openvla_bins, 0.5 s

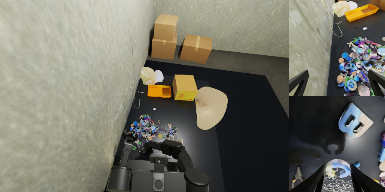R 59 579 1350, 18 55 82, -29 -76 58, 43. L -130 346 1242, 5 -47 88, 94 32 12, 99. Camera 1472, 0 -62 -79

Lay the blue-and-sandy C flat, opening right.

117 144 132 129 146 152 92 128 128 128 128 128 128 253
